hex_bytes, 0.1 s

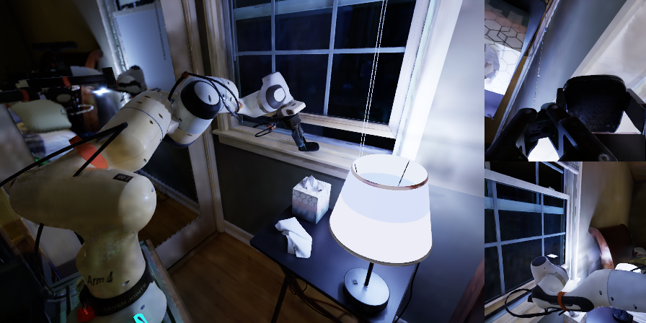R 246 457 982, 42 90 -12, 26 0 97, 63. Camera 686, -3 46 89, 100 7 0

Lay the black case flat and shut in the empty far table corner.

7E67A47F580D7FD813BDF
